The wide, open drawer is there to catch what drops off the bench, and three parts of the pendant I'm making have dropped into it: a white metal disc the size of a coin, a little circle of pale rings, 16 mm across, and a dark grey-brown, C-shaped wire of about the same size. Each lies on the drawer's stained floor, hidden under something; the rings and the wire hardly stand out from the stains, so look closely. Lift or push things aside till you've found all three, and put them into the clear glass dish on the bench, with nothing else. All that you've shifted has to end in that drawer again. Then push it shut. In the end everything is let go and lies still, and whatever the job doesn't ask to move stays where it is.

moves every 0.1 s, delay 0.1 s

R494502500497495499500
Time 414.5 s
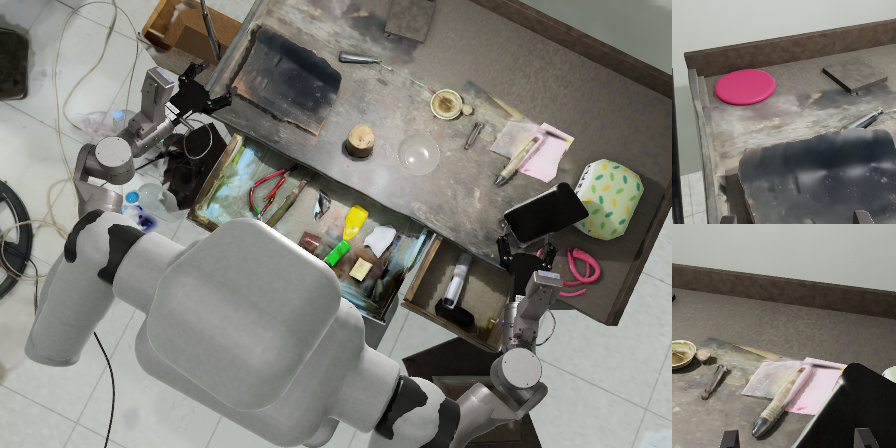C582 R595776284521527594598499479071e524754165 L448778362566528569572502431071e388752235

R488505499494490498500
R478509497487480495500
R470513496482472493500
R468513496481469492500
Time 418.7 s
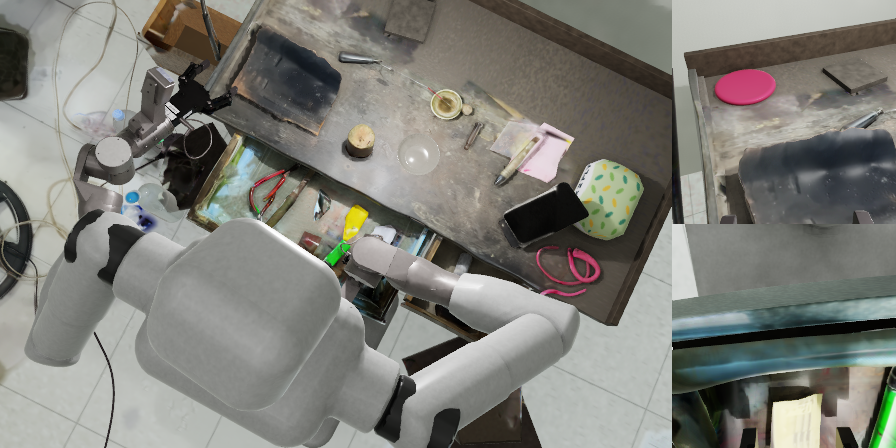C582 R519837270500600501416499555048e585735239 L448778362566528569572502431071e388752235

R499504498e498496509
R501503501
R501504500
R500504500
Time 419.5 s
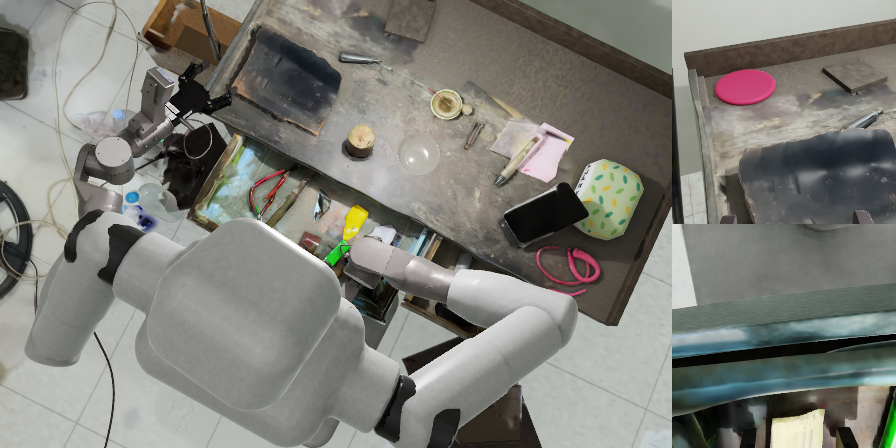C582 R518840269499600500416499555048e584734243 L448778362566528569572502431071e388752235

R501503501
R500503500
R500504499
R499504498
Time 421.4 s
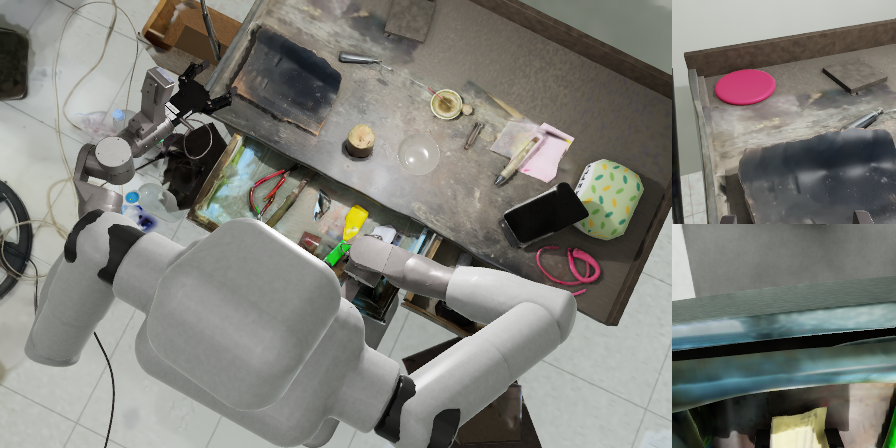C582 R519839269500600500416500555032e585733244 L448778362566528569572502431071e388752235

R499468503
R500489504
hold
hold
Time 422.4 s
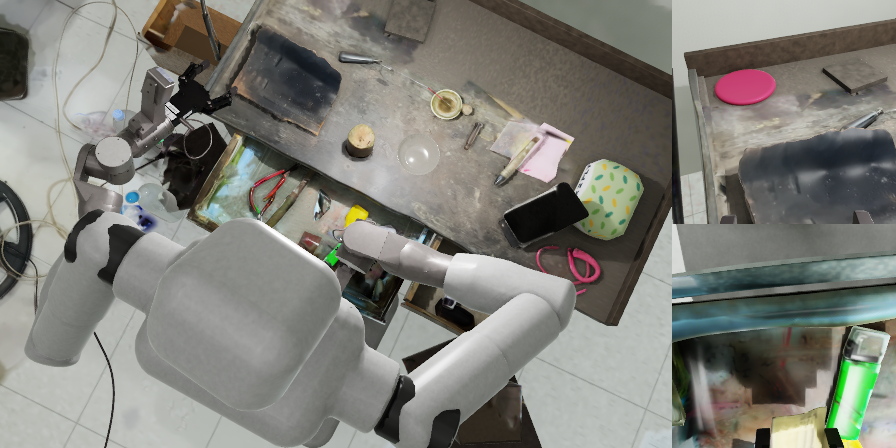C582 R511832280500600499417500555032e580731251 L448778362566528569572502431071e388752235

R468504545
R478512530
R487520515
R495520503e486505508
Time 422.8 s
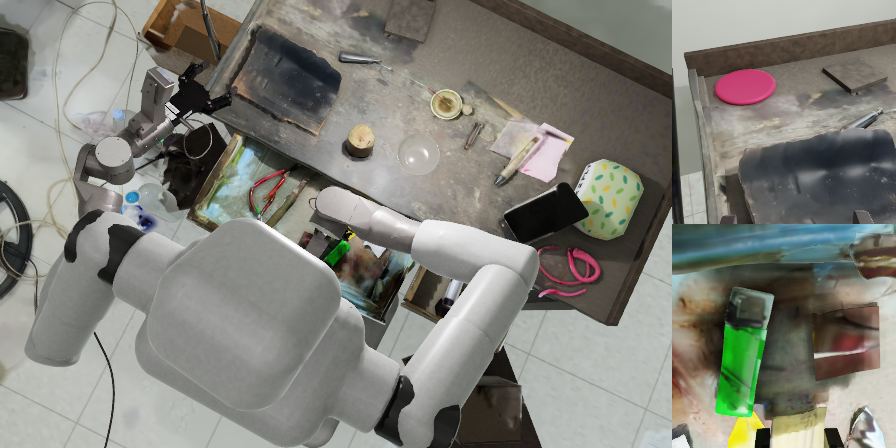C582 R502836293500600501416499555032e569733262 L448778362566528569572502431071e388752235

R497516499e491501507
R500508500499499499514
R500503501499500500509
R499501500500500500507
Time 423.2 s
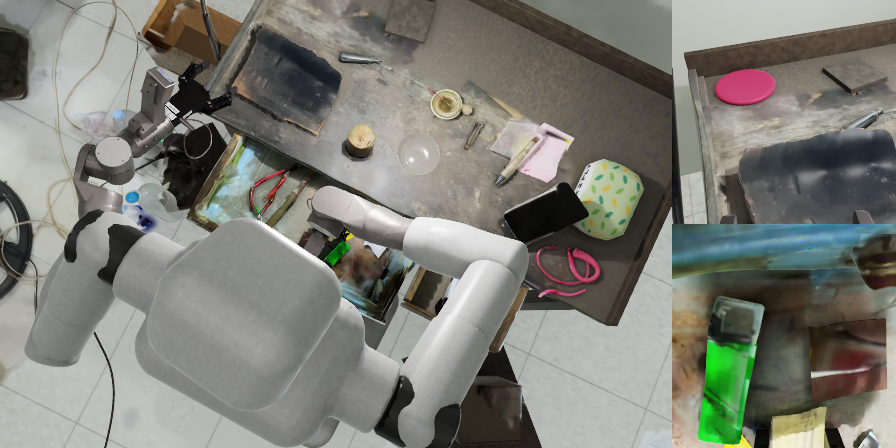C582 R502840293500600500416500555040e566734263 L448778362566528569572502431071e388752235

hold
hold
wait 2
R499493499
R500485500
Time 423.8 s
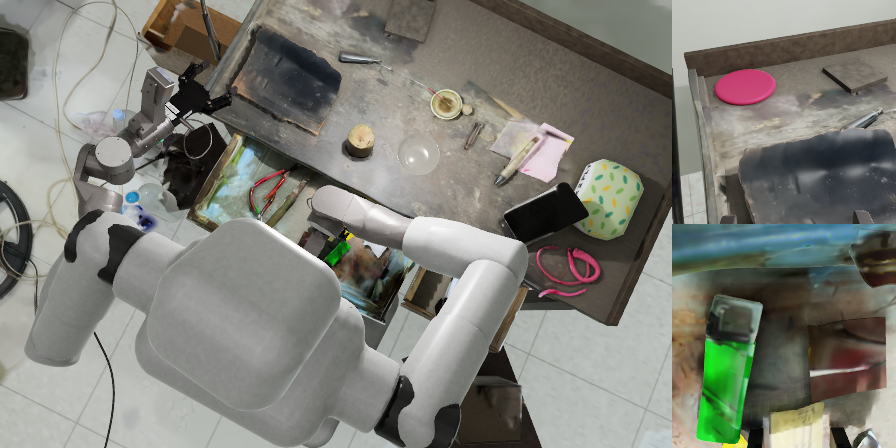C582 R501840292500600500416500554040e567734263 L448778362566528569572502431071e388752235

R506478504
R511476507500500499500
R525489513499500497511e508480506
R536501518498501496511e506482506
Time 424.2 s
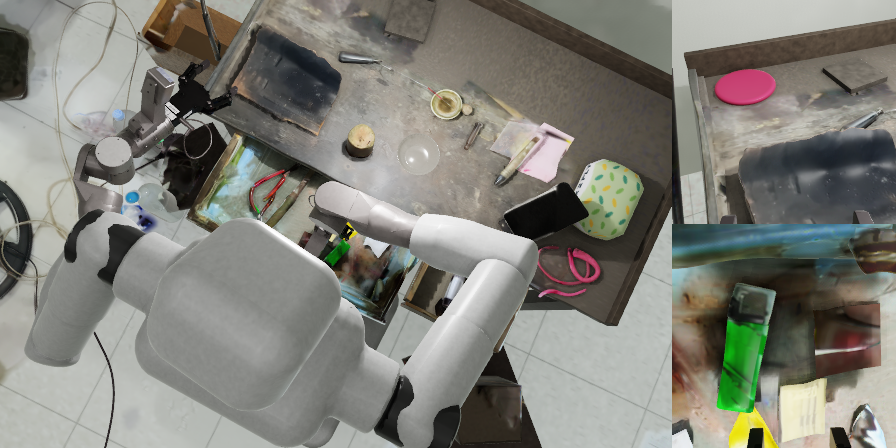C582 R505833293501600498416502554044e569730264 L448778362566528569572502431071e388752235

R537506518499501495511
R526504513499501496506
R513502506
R505500503
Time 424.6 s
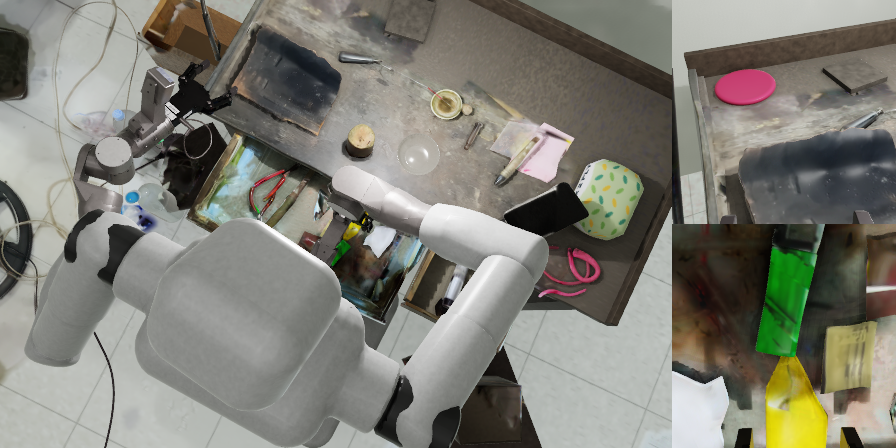C582 R516834298506600496417507555055e570726265 L448778362566528569572502431071e388752235

hold
hold
R500503501
R500506502
R499507501
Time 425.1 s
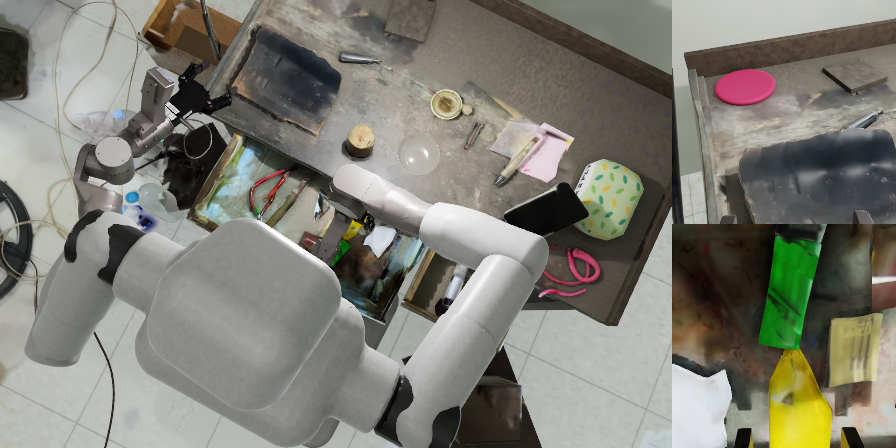C582 R516835299506600496417507555055e570726265 L448778362566528569572502431071e388752235

R499507500
R499508499
R500507499e497497504
R500507499e497497504
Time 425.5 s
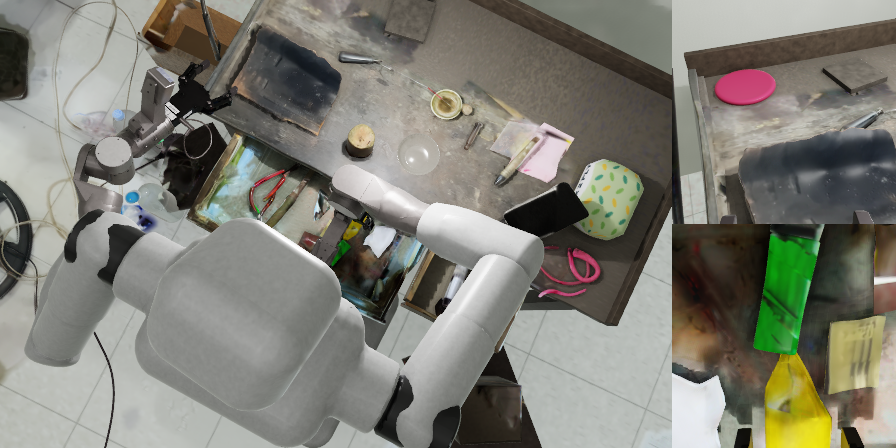C582 R515838298506600495417507555055e569727266 L448778362566528569572502431071e388752235

R502505502
R501504502
R500504500
R500503500
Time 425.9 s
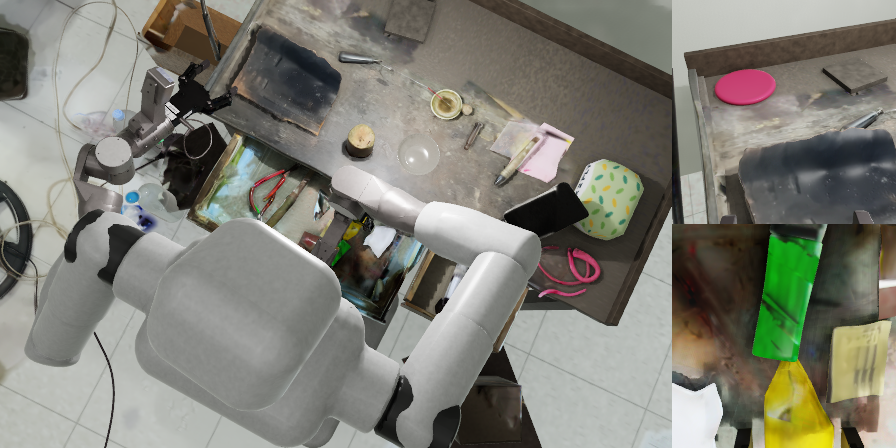C582 R516840299506600496417507555055e568727266 L448778362566528569572502431071e388752235

R500503500
R500503500
R500504499
R500500500
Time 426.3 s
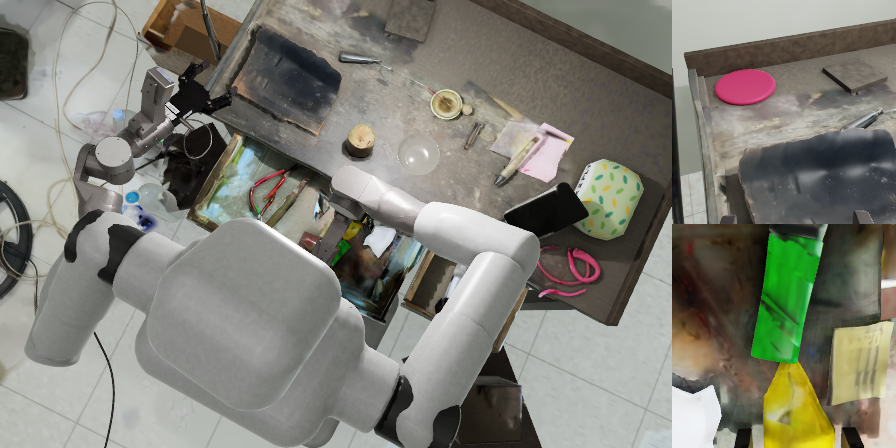C582 R516840299506600496417507555055e568727266 L448778362566528569572502431071e388752235

hold
R500499500
hold
R500500500500500500460
R501500500500500500460
R501500500500500500460
R501500500500500500461
